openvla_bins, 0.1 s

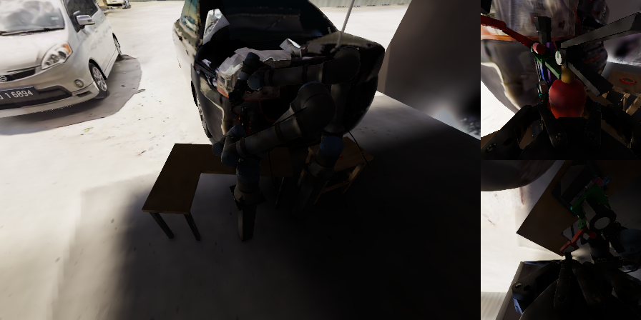R -54 -323 1089, -41 86 31, 69 52 -51, 0. L 30 -166 1150, 47 -37 80, 87 36 -35, 71. Camera 1448, 0 -70 -71

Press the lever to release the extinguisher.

128 128 129 128 128 128 0 128 128 128 128 128 128 89
